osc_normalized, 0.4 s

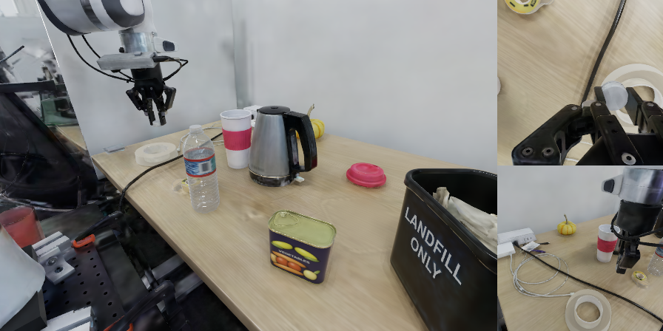R 389 267 149, 1 -2 -100, -62 78 -2, 28. Camera 133 -412 336, 59 68 -45, 74 -67 -3

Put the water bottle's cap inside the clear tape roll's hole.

[0.026, 0.239, -0.141, -0.001, -0.001, -0.079, 1.00]
